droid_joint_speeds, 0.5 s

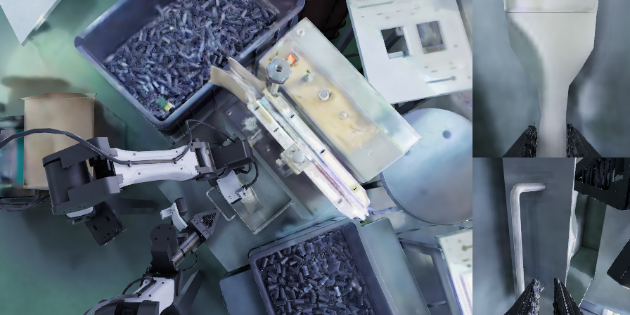R joints 52 100 10 51 36 -62, 259 -26 77, 86 12 -50, 50 4 86, 12. L joints -20 114 64 -24 3 77, 368 47 52, 23 -14 -96, -96 11 -25, 23. Camera 316 -47 953, 9 13 -99, 81 -59 0

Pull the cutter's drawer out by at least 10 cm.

[-0.75, -0.98, 0.10, -0.93, -0.63, -0.62, 1.00, 0.00, 0.02, -0.01, 0.04, 0.00, 0.00, 1.00]
